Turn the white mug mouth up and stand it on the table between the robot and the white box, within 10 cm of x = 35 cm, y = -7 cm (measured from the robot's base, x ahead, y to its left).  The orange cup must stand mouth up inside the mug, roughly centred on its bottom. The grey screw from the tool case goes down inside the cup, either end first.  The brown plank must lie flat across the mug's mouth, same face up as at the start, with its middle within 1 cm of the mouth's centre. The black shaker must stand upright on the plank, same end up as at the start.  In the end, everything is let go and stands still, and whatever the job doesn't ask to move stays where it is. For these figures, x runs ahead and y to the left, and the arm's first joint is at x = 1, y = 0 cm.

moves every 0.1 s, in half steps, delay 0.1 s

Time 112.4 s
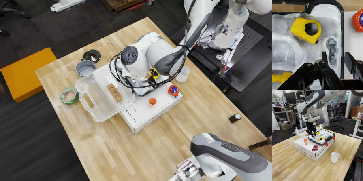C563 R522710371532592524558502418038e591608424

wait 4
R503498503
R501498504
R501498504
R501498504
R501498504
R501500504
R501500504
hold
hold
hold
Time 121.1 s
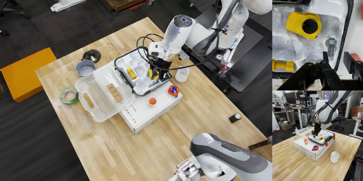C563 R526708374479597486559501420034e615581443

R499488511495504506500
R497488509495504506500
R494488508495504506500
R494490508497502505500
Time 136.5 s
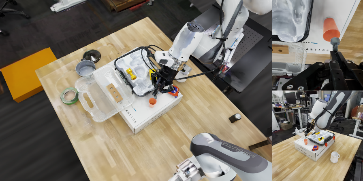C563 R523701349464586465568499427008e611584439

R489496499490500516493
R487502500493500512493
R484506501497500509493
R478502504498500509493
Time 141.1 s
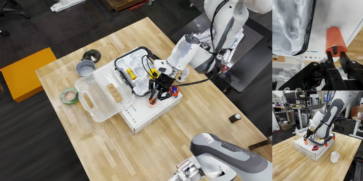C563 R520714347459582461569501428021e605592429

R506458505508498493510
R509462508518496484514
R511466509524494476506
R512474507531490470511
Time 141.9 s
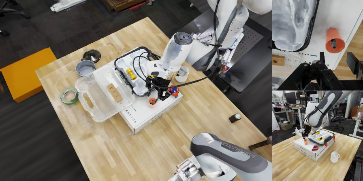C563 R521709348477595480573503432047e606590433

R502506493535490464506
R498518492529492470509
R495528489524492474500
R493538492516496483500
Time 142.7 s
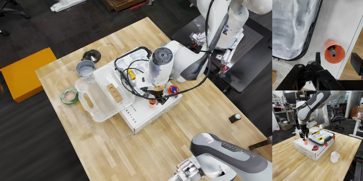C563 R521714347499600500578501438058e598599426

R504512501
R504512501
R504512501
R502512501
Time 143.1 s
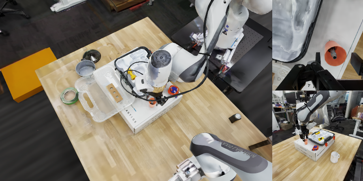C563 R521716347500600501578501438058e597601426

R502510501
R502506499
hold
hold
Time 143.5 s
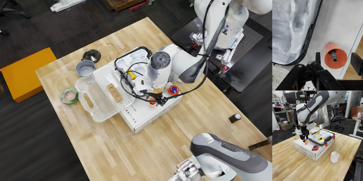C563 R522718347500600501578501438058e597601425

hold
hold
hold
hold
hold
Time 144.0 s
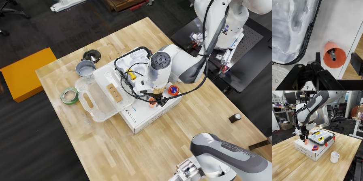C563 R522718347500600501579500438058e597602425

R499500504
R499500504
R499498504
R499496504
R499498504
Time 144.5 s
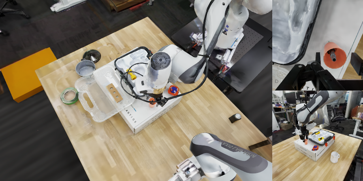C563 R522718347501600502579501438058e597602425

R499498504
hold
hold
R501498502500502500467
R501498502500502500467
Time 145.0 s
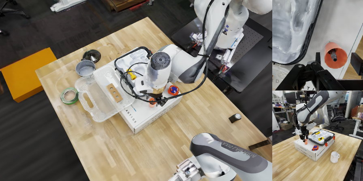C563 R522718347500600502579501438057e597602425

R502498501500502500471
R502498501500502500480
R502498501500502500486
R502498501500500500486
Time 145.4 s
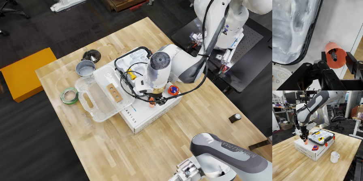C563 R522718347501600502578501438040e596602425

R502498501500500500486
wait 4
R502486501
R503474503
R510454512
R517438522
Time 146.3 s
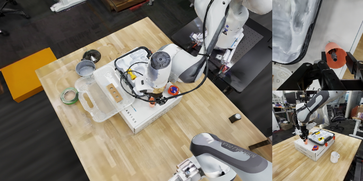C563 R522717347501600502578501438040e597601426

R535424540
R553414557500498500490
R566424572500494500490
R574436580500490500490
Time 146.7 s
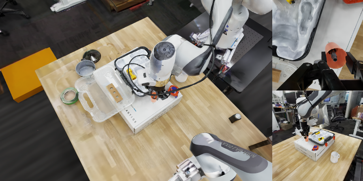C563 R523708350500600502578502438040e600596429

R577450581498488499490
R577464581498484499490
R577472581496480499490
R576478578493478498490
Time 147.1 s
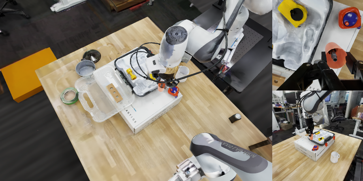C563 R534699363500600505581503442040e611585438

R575486576492476500490
R572492574490476501490
R572496574490476501490
R553494551490482501490
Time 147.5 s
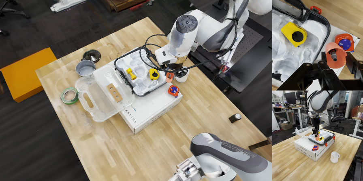C563 R544697374501600507587502451040e620578445

R550498550490480503490
R551504552489478503490
R555510557488476502490
R556520561488476502490
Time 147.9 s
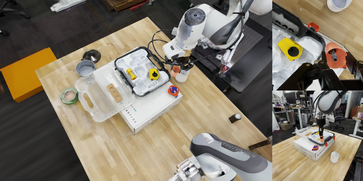C563 R551698382501600507591502458040e627575450

R556526561489476503490
R551530558489476503490
R548540555489478503490
R542546550489480503490
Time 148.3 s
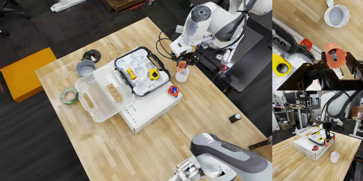C563 R561704393501600507596501471040e634573455

R537550547489480503490
R522534531489486505490
R516530525489490505490
R510524518489490505490
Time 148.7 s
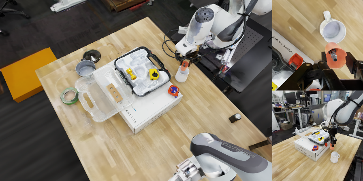C563 R568712401501600507598500478040e636573456

R507522517489492505490
R505520515491492505490
R501514510491494505490
R495510506491494505490
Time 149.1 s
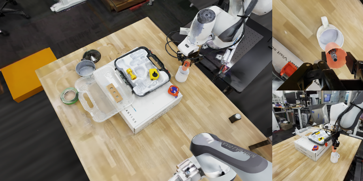C563 R572718405501600506598500482040e636573457

R492508502491496505490
R490508503491496505490
R490508503490496503490
R490508503490496503490
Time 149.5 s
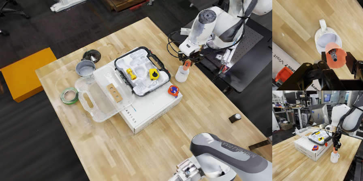C563 R574720407501600506599500484040e636573457

R489508499490498503490
R486504496491498505490
R485502492491498505490
R483500491491498505490
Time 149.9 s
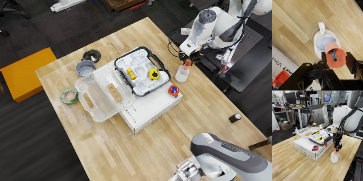C563 R575722408501600506599500485040e636573457

R482498489492500502490
R482498489492500502490
R482498489492500502490
R484498490492500502490
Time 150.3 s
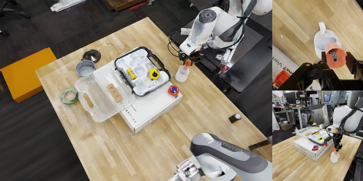C563 R574722408500600504599501485040e636573457

R489500493
R496500493
R500502494
R502500493
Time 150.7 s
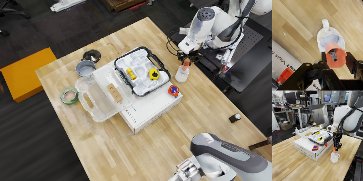C563 R572721408499600502599501485040e635573457

R501500496
hold
hold
hold
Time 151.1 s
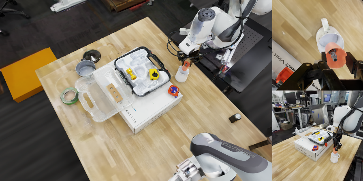C563 R573722407499600501599501485040e635573456

R500514500
R502528501
R502544501
R503552503
R503550503
